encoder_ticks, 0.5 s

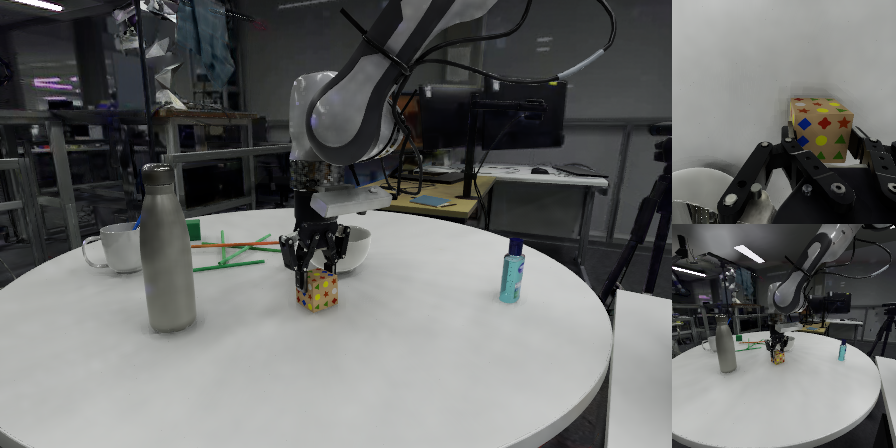R joints 8 30 3 -116 0 147 26, 587 120 41, -1 0 -100, 25 97 0, 54. Camera 186 601 306, 58 -78 -25, -80 -60 1
2139,2392,2087,723,2044,3722,2338,54

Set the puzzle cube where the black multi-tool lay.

2229,2355,2102,699,2034,3710,2450,14
